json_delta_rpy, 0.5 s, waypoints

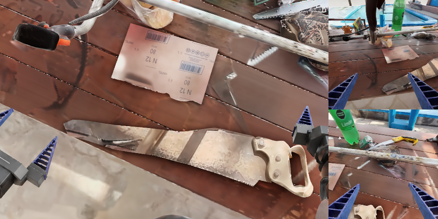R 438 -219 202, 80 13 -59, 16 -99 0, 103. L 239 326 192, 93 -24 -29, -24 -97 2, 103. Camera 134 25 1115, 23 7 -97, 31 -95 0

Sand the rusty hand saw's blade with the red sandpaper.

{"left": {"position": {"x": 10.0, "y": -39.4, "z": -33.8}, "rotation": {"roll": -2.7, "pitch": 5.2, "yaw": -3.2}}}
